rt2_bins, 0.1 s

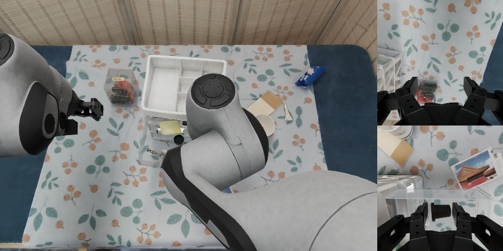R 457 -56 159, 6 -1 -100, -99 11 -6, 40. L 515 258 230, 14 0 -99, -7 100 -1, 72. Camera 223 -18 858, 39 1 -92, -1 -100 -1

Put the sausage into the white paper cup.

0 128 128 134 128 128 128 137 128 128 128 128 128 128 39
